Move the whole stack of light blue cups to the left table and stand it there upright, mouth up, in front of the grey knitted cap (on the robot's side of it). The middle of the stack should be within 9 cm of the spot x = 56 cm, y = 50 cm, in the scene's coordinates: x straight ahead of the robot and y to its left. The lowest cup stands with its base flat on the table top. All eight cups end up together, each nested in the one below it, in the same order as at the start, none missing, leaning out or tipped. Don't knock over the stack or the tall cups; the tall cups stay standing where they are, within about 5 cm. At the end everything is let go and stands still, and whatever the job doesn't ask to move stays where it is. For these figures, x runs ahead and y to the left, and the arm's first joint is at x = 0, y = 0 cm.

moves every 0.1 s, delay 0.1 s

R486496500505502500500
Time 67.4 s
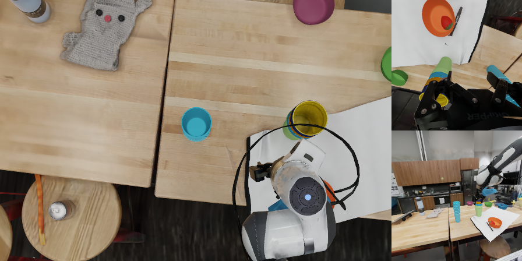C584 R551852271498597523402502481088e572751145

R471491501510504499500
R461488500513506499500
R455489497516507499500
R454491495517508499500
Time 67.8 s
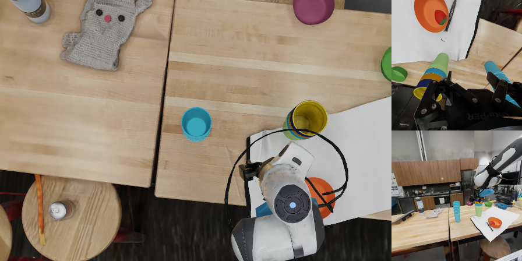C584 R541850272499595532401504485088e570751143

R460494495517508499500
R462497495517508499500
R464500496519509498500
R471501498517508498500
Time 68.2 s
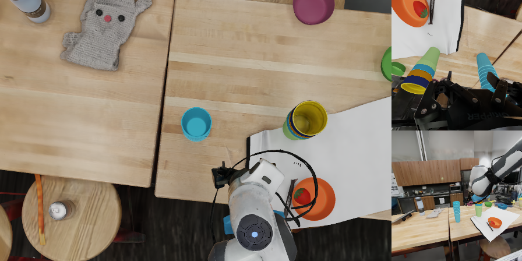C584 R526849270502589546400506493088e565754139

R470504499518509498500
R469505501519509498500
R475504502517508498500
R474508502518508497500
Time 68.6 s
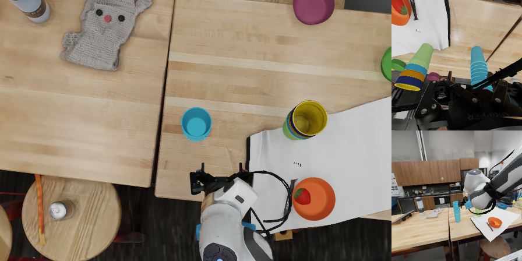C584 R514852269506580559400507501088e555758134

R471509504520509497500
R478506505517508497500
R476509507519509497500
R473510509521510497500
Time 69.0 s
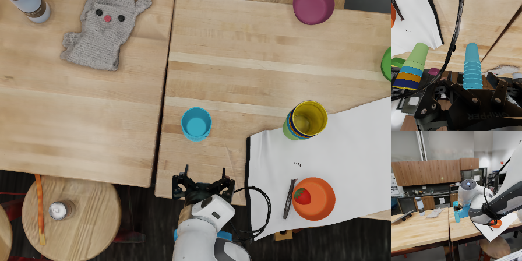C584 R506857268512571570401507509088e540767129

R470516512524510497500
R472519514526511496500
R482512515521508497500
R489511517521508497500
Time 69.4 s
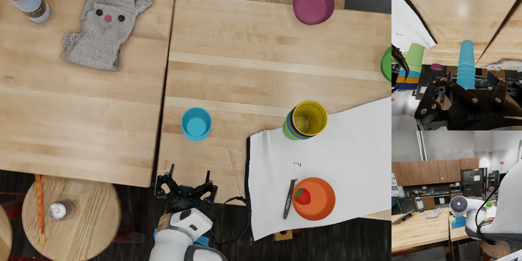C584 R498864268518558579402506518088e528780123

R493510517519508498500
R492511516518507498500
R494508514515506498500
R496506513513506498500
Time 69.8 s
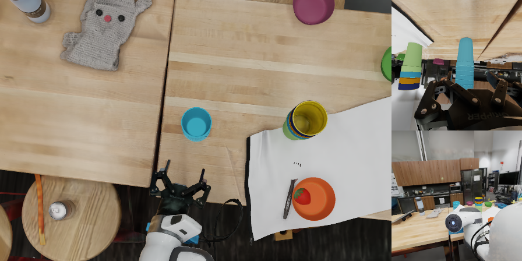C584 R495869271524546586403504525088e518796119

R497505512512505498500
R497506511511505499500
R498507510510504499500
R498507510510504499500
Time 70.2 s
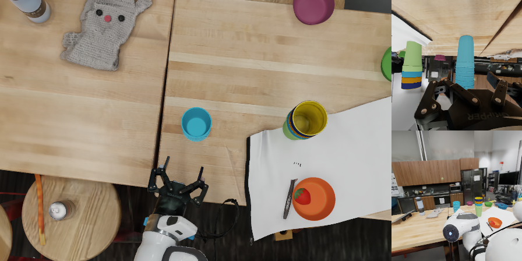C584 R495871273528536589404502529088e515809117

R499507510509504499500
R498506509509504499500
R498504508507503500500
R497502506505503500500
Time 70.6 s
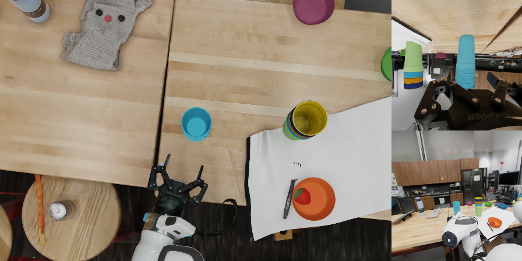C584 R495873274530531590405501532088e513815116

R498501505503502500500
R498501504
R498502503
R499502503
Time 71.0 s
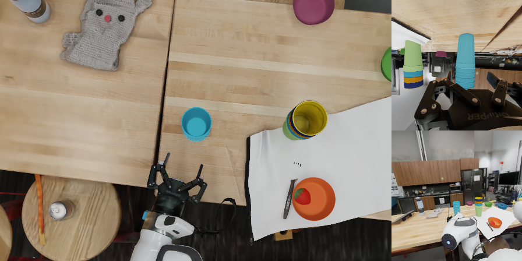C584 R495873275531529591405501532088e513818116

R499502503
R499501502
hold
hold
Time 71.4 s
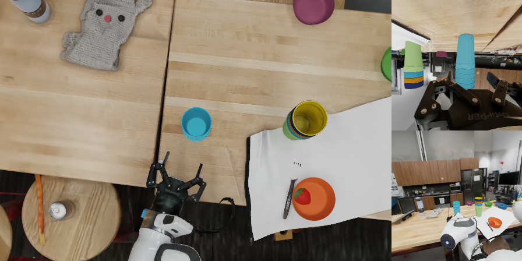C584 R495874276532528590406500534088e512819116

hold
hold
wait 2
R505507512
R509514524
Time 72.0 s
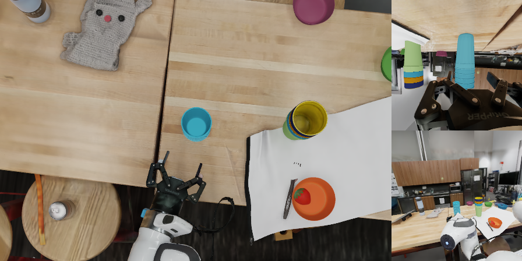C584 R495874276533528590406500534088e511821118

R511517531
R512518540
R511517544
R507512536
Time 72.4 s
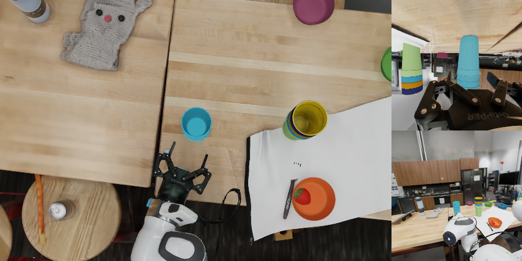C584 R500879285534528590406501535088e506823124

R505510532
R503508529
R501507524
R500506520
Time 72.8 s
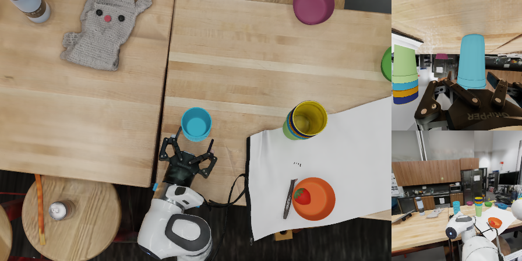C584 R503881294534528590407501536088e500827132

R499504515
R497502510
R496501506
R495500504
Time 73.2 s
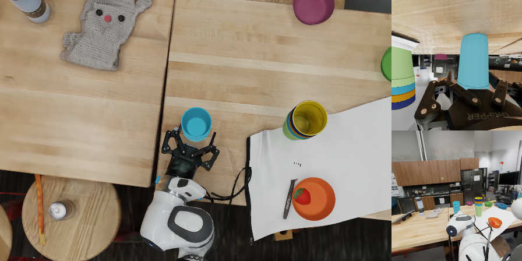C584 R504883298535528590407501536088e498829137

R495500503e498496504
R496500503e498495504
R496500503500497500491
R497499504500497500491
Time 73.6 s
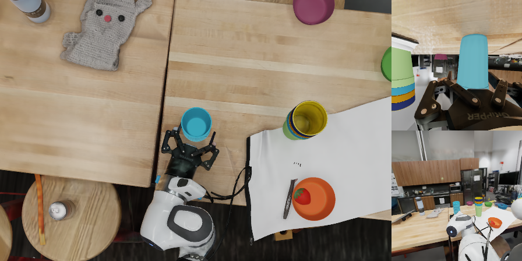C584 R504884298534527590406500535085e498829137

R498498503500498500460
R499497502500499500460
R498497501500499500460
R498497501500499500460
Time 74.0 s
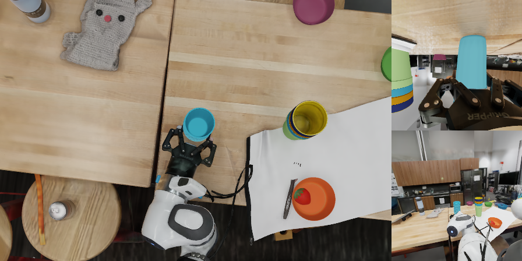C584 R503884299533528590406500534069e497829138

R498497501500500500460
R499497501500500501460
R500497500
R500497500
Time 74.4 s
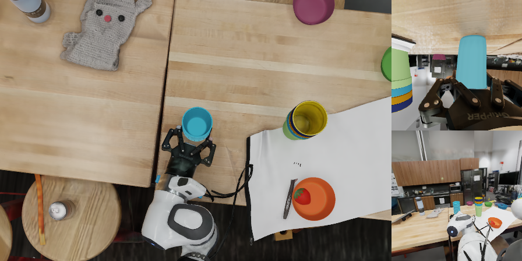C584 R503883299532527591406500533069e497829138

hold
hold
R501495499
R501491499
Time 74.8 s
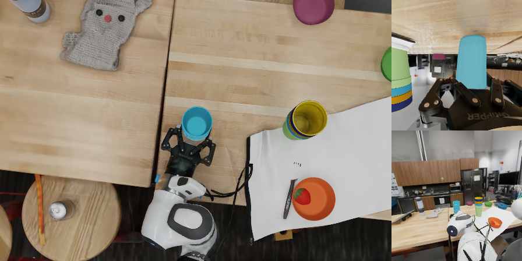C584 R503883299532527591406500533069e497828138

R501480499
R502472498
R503478497
R503487494
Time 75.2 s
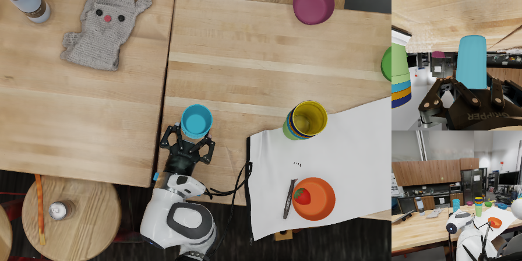C584 R502876301532526591406498534069e497826138

R503496493498500498490
R503499493498499497490
R503499494499499497490
R502499494499499497490
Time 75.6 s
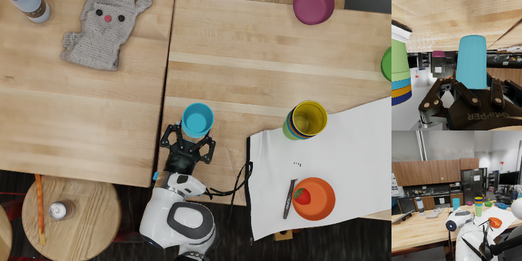C584 R503875300532528591406498534069e497823138

R501499494
R500499496
R500500498
R501500500
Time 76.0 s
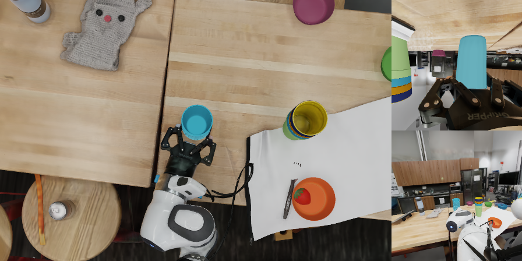C584 R503875299532527591406501533069e498823137

hold
hold
hold
hold
R489500504
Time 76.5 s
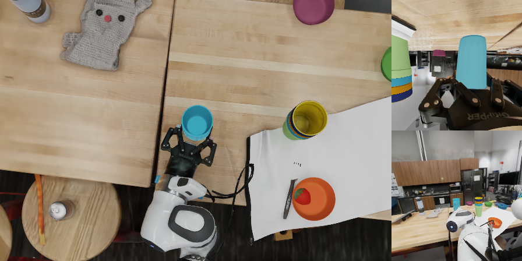C584 R503875299532527591406501533069e498823137

R479500507
R465501511
R456500515
R453500518
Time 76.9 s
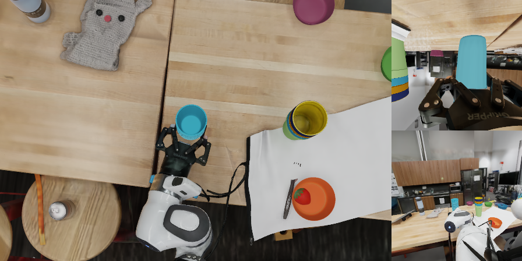C584 R498875299531528591405500532069e498823138

R452500520
R452501521
R453501520
R451501520
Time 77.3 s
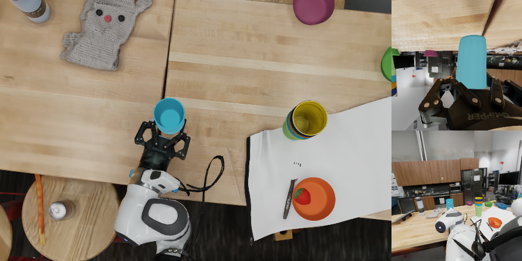C584 R484875303531528591405500532069e496823142

R450501519
R451501519
R451502519e491503531
R451503520e491504534
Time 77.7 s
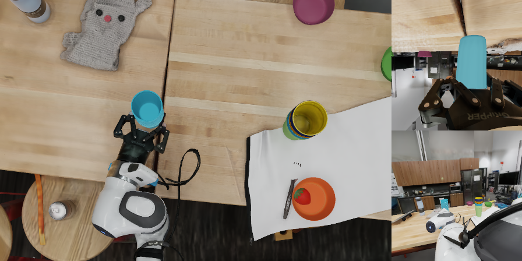C584 R469875308531529591405499532069e493823149

R451504520
R454508518
R460512515
R466514513
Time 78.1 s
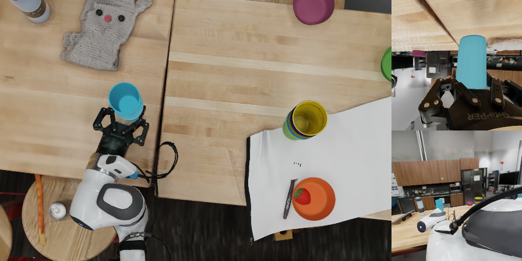C584 R456875312531530590405500532069e491823157

R474513510
R482515508503501498490e497507520
R487517506503501498490e498506517
R491518504503501499490
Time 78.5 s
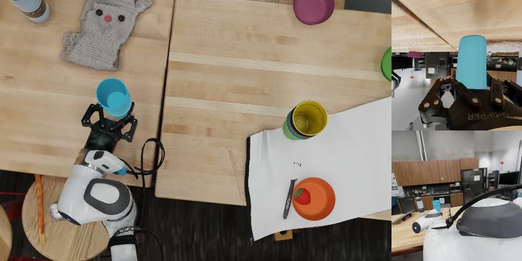C584 R450877314531529590405501532069e491824162

R492517503
R493514502502502500490
R494513502503502500490
R495514502503502500490
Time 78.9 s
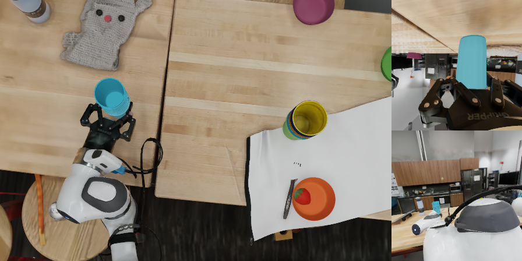C584 R449880315531530590405501532069e490825164

R496514502503501500490e499503510
R497512502503501500490e499503509
R497509502503501500490
R497507501503501501490
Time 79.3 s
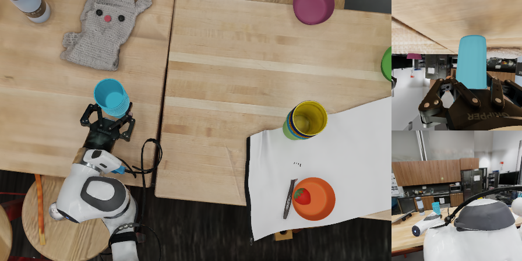C584 R449882315531530590405502532069e490825165

R496505500503501501490
R497505500
R497505500
R498504501
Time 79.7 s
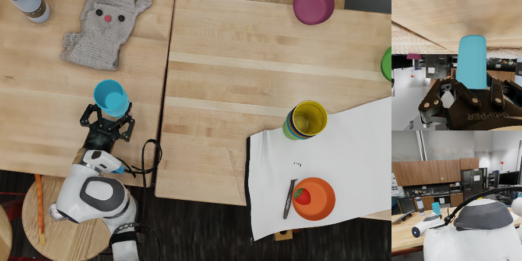C584 R448883315532528591405501533069e490825165

R499502501
hold
hold
hold
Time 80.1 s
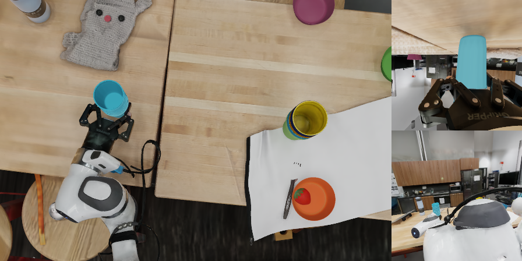C584 R448884315532528591406500533069e490826166

R501500500500500499519
R501500500500500499519
R501500500500500499519
R500500500500500500512
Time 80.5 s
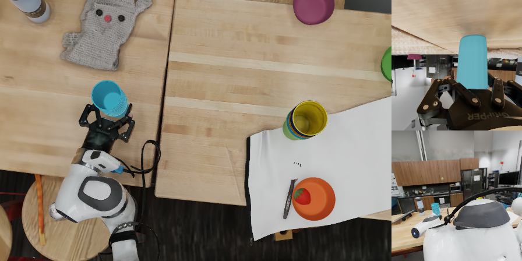C584 R448884315532528591406500534085e490826166

hold
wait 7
R497497490
R493494480
R489489467
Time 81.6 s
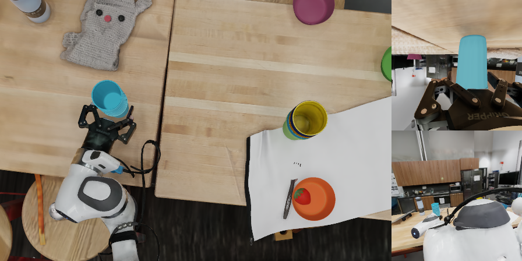C584 R448884315532528591406500533087e490826165

R487484457
R491485458
R494478458
R497472459497502501500
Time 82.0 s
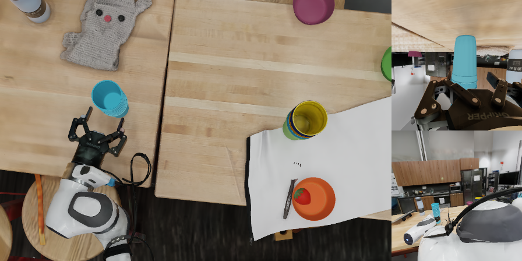C584 R441879303531525592405500532087e491824158

R500463465497502501500
R502458471496502501500
R506470481495501500500
R510484488494501500500
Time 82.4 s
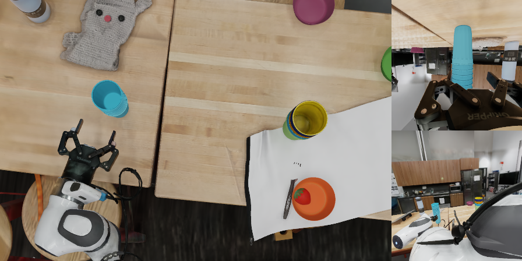C584 R438867295531524592405498533087e493819152

R512497494495501499500
R511502496496501499500
R509504496496501498500
R507503495496500498500
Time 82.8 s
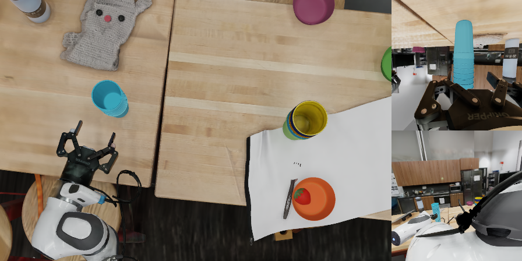C584 R439865295532525591406498533087e494816150

R506503495496500499500
R504503495497500500500
R502503496
R500502498
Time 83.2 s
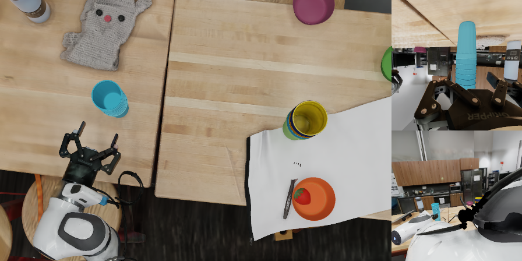C584 R441866294533527591406500534087e494815150

hold
hold
R499500502
R499500502
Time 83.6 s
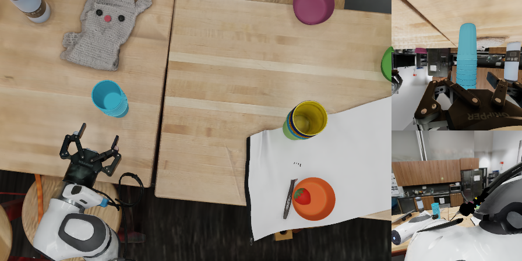C584 R441866293532528590406500534087e494813149

R498500502
R498500502
R498500502
R499500502
R499500502
R499500502
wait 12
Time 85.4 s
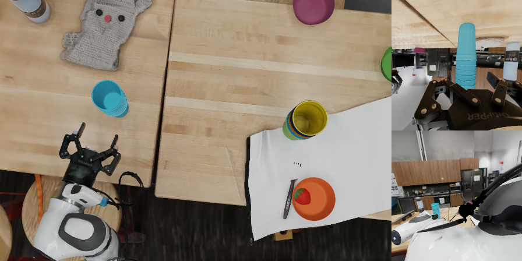C584 R440866294532528591406500533087e494814150

hold
hold
hold
hold
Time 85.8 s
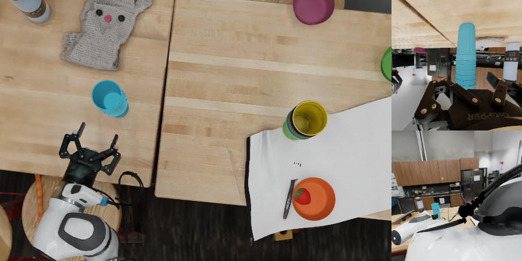C584 R440866294532528591406500533087e494814150

done
